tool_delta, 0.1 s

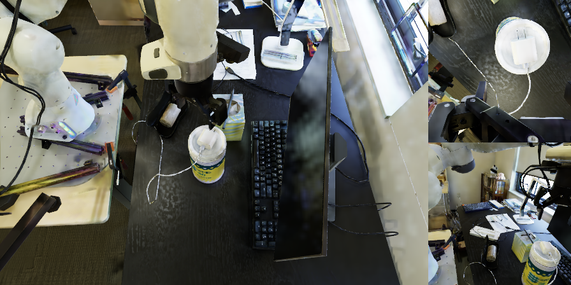R -40 542 345, -1 100 -1, 79 0 -61, 88. Camera 880, 0 89 45, 100 0 0

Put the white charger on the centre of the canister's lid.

done
